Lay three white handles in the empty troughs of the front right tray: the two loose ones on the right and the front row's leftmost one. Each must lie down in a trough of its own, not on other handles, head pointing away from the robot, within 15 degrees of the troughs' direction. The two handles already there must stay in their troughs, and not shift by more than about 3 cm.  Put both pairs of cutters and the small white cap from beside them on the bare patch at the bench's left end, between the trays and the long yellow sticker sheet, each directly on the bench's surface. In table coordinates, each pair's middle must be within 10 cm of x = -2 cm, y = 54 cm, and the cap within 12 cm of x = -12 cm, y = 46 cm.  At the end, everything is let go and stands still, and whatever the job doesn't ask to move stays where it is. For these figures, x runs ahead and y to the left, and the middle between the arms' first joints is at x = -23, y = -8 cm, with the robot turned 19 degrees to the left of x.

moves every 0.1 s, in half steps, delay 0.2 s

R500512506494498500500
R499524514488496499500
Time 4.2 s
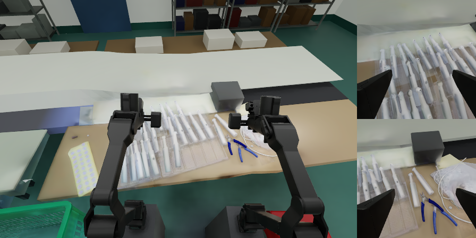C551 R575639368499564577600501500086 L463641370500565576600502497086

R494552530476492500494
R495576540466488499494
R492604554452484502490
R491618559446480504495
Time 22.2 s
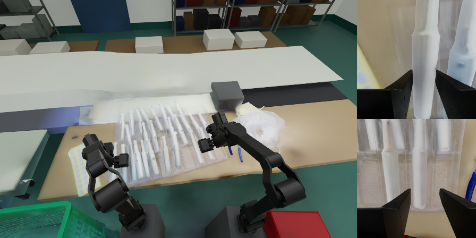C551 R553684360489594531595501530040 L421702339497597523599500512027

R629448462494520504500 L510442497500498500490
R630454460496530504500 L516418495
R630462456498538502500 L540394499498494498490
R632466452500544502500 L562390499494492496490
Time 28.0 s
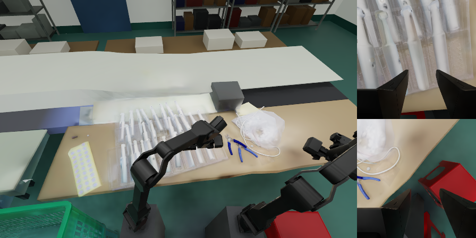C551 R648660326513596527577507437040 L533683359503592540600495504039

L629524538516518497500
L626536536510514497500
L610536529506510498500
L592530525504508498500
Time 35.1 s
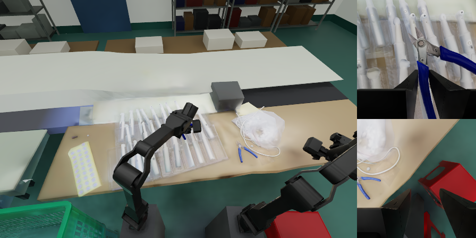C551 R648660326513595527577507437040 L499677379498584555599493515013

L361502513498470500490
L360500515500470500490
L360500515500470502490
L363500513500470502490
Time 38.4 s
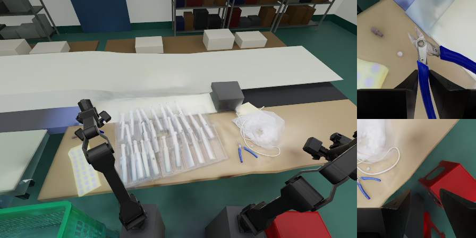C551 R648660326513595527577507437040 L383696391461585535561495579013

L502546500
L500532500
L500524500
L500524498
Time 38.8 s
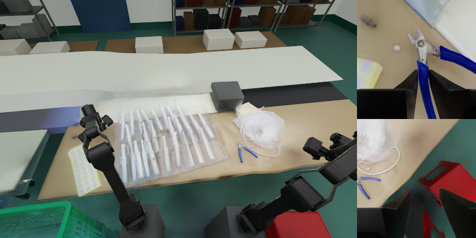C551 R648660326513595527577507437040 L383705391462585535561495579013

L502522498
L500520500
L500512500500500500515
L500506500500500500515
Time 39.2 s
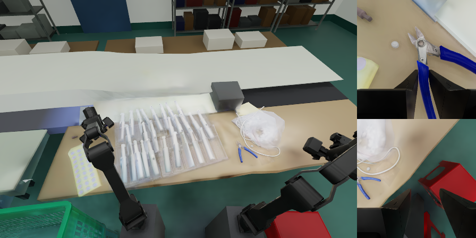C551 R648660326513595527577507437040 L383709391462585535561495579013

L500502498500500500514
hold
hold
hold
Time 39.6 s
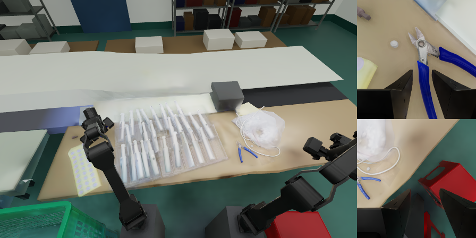C551 R648660326513595527577507437040 L383709391461585535561495579026

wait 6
L504486498
L506472496
L517438491
L523408490
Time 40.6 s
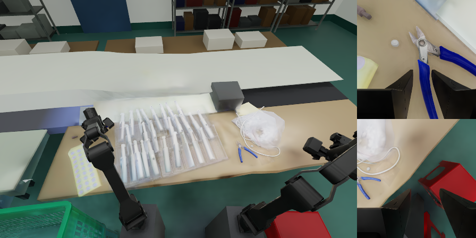C551 R648660326513595527577507437040 L383708391462585535561495579026

L543386485500504502500
L560376483502508500500
L592396479502512500500
L614422479502514500500
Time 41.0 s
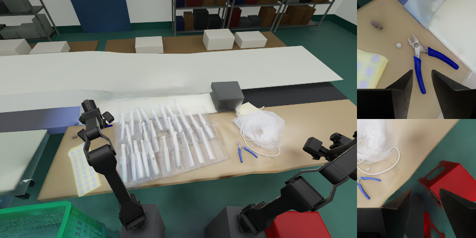C551 R648660326513595527577507437040 L391687388462585535563496578026

L634456481502520500500
L638480481500522500500
L644496481500526500500
L644500483502526500500
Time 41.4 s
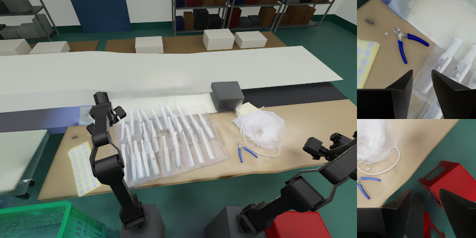C551 R648660326513595527577507437040 L416676384467585541572495569026

L646502482502530500505
L644502481502530500505
L646498484504532500500
L646500482502534500500
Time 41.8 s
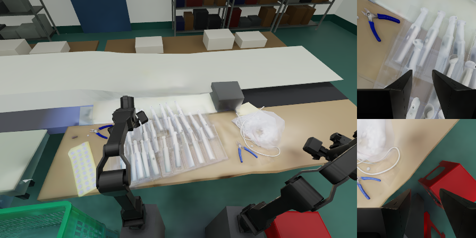C551 R648660326513595527577507437040 L445677380476585547585495553031

L644498483502534500500
L644500481502536500500
L646498482504534498500
L644498481504534498500
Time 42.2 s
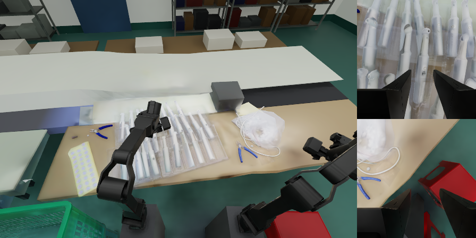C551 R648660326513595527577507437040 L474677376487584552595494532031

L646498484502532498500
L646498484502532498500
L646496482504530498505
L646496480504528498505
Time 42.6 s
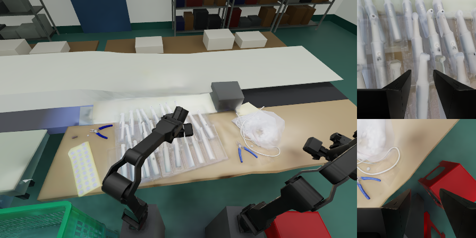C551 R648660326513595527577507437040 L503677372501584555599493509031

L642498481502524498505
L646498482502522496500
L644502481502520496500
L646502482502518496500
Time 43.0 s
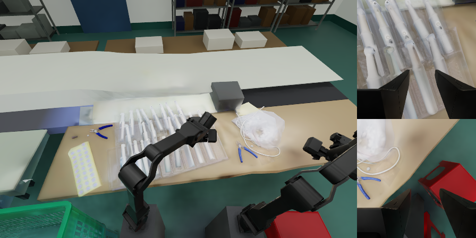C551 R648660326513595527577507437040 L532678368511583555599492491036

L644510481502516498500
L642518481502514498500
L638532483502512496500
L636542481502512496500
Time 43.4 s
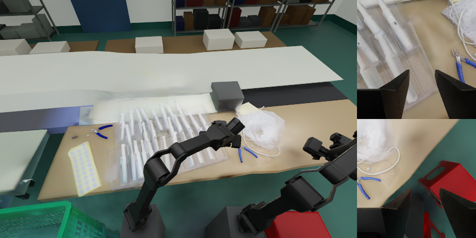C551 R648660326513595527577507437040 L561681364518582554598491480036

L616546485502510498500
L599544488502508498500
L565532493
L541520495
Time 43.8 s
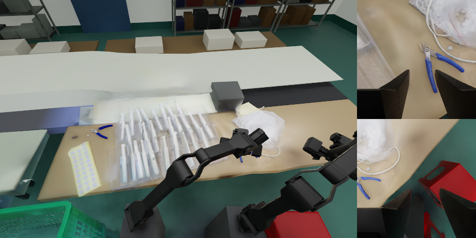C551 R648660326513595527577507437040 L584691360523581554596491473036

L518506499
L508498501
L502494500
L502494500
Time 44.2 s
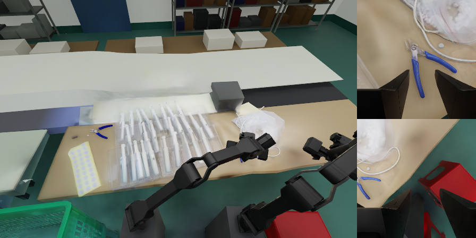C551 R648660326513595527577507437040 L589694360523581554596491472036

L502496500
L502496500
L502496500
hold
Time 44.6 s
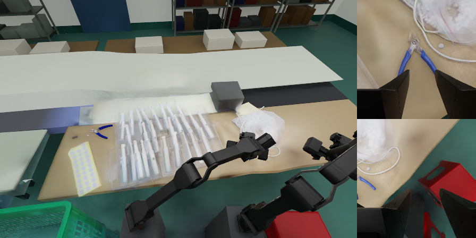C551 R648660326513595527577507437040 L589694360524581554596490472036

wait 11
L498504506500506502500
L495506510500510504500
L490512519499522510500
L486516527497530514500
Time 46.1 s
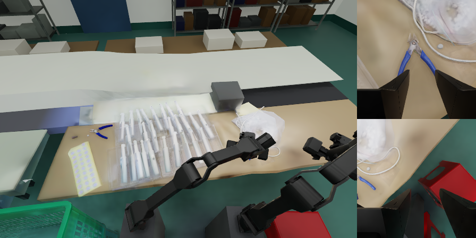C551 R648660326513595527577507437040 L589694361525581553595491469036

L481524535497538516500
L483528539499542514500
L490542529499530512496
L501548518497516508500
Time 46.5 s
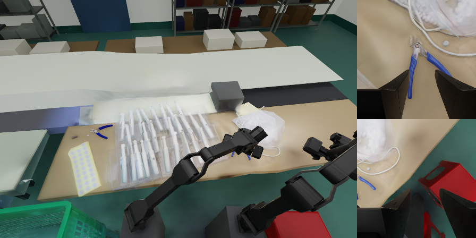C551 R648660326513595527577507437040 L586698367529585544585499447036

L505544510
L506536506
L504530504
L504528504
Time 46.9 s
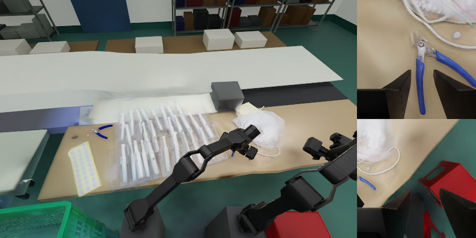C551 R648660326513595527577507437040 L586707370529586541581500441032

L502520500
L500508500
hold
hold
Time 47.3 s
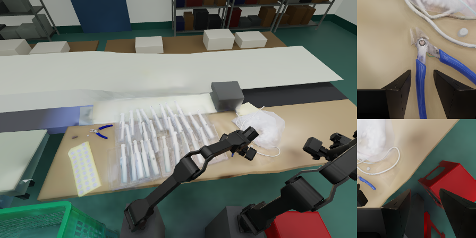C551 R648660326513595527577507437040 L586710370529586541581500442032

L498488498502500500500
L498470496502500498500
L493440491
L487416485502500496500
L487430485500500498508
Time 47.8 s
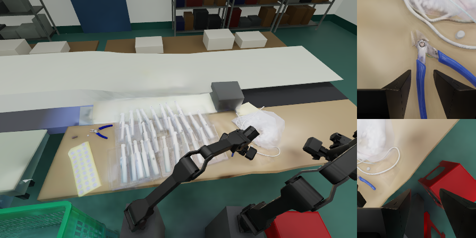C551 R648660326513595527577507437040 L586705370530586542581501442032

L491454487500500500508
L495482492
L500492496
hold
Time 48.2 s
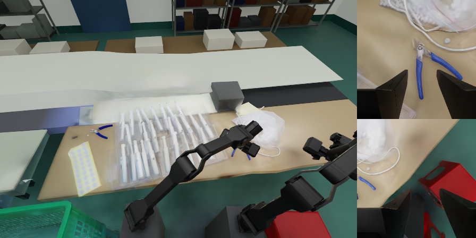C551 R648660326513595527577507437040 L584694367530586542581500441041

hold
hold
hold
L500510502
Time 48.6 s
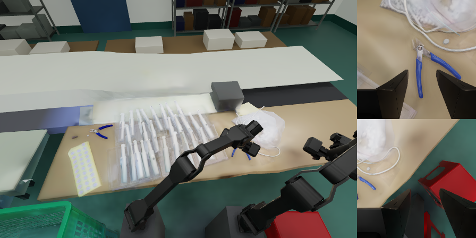C551 R648660326513595527577507437040 L584694367530585542581500441040

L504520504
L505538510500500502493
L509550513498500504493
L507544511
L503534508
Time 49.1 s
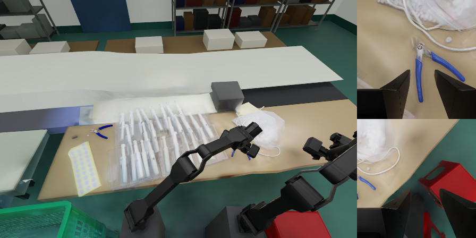C551 R648660326513595527577507437040 L585700369529586542581501442030

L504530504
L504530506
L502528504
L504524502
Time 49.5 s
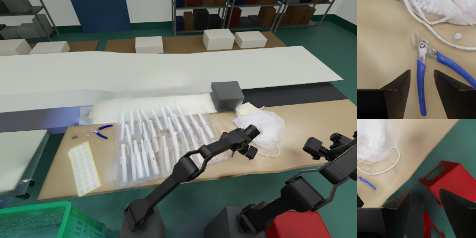C551 R648660326513595527577507437040 L586707370529586542581501442033

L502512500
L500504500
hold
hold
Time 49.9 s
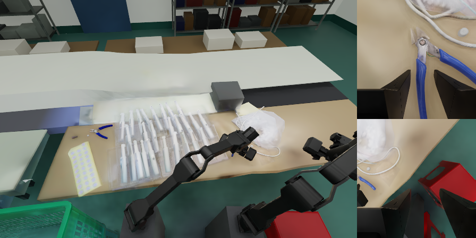C551 R648660326513595527577507437040 L586710370529586542581501442033

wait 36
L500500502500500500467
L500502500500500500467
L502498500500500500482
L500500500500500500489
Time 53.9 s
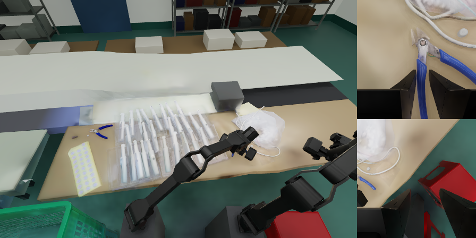C551 R648660326513595527577507437040 L586710370529586542581501442011

L500502500500500500489
L498502500500500500489
hold
hold
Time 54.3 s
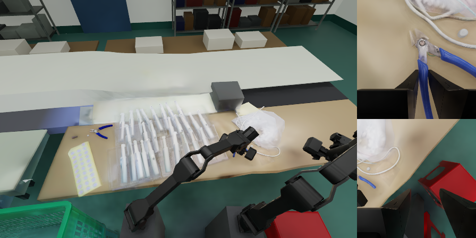C551 R648660326513595527577507437040 L586710371529586542581501442011

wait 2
L496488500
L494474496
L487440491502500498490
L481410490504500494490
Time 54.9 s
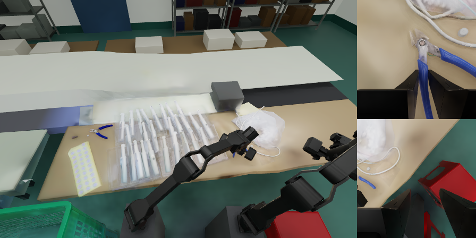C551 R648660326513595527577507437040 L585708370529586541581501442011

L465386485504502494490
L449376484504502494490
L417396489
L392420491502498498490
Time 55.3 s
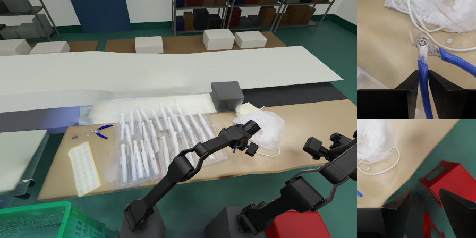C551 R648660326513595527577507437040 L579687367532584543581500441011

L370460500500494502490
L363484501500492502490
L359502501498492504490
L357504501498490504490
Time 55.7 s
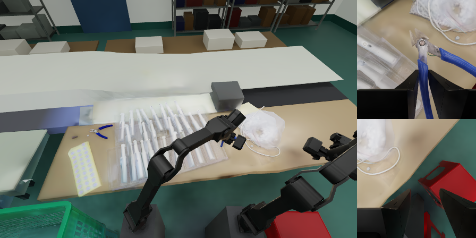C551 R648660326513595527577507437040 L555676367530584545583500444011

R493506509 L357504503498486502490
R486512519500500504500 L359504505500484502490
R466530543497502508500 L359504503498482502490
R453544558493504511500 L357504503498480502490
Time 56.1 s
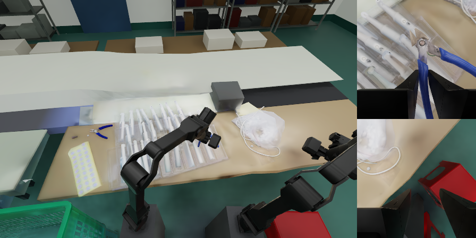C551 R647661328512596527578508437040 L526676368525585546587500452011

R437560581491504513500 L357502503498478502490
R431566591489504513500 L357502503500474502490
R426572598487506513500 L357502503500472500490
R426570596487508511500 L355504503498470500490
